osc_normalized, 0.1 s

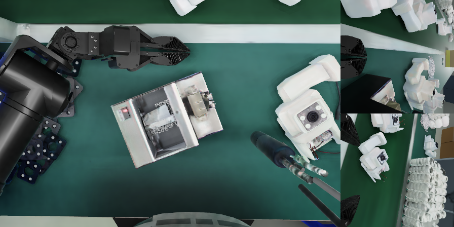R 374 -339 230, 78 21 -59, 26 -97 -1, 92. L 341 9 33, -1 -88 -48, -100 1 0, 0. Camera 276 19 809, -9 3 -100, 0 -100 -3

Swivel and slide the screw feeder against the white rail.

[0.000, 0.000, 0.000, 0.000, 0.000, 0.000, -1.00, 0.001, -0.009, -0.005, -0.001, -0.001, -0.005, 1.00]
